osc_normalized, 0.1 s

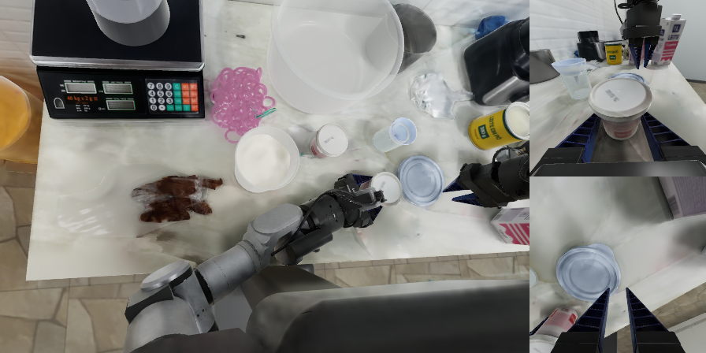R 211 -420 52, -1 0 -100, -68 -73 1, 31. L 225 -219 32, 34 -93 -17, -94 -34 0, 67. Camera 149 199 700, 17 -19 -97, -4 -98 18

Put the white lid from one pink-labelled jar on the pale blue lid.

[0.004, 0.074, 0.068, 0.000, -0.001, -0.149, 0.03, 0.000, 0.000, 0.000, 0.000, 0.000, 0.000, 0.50]
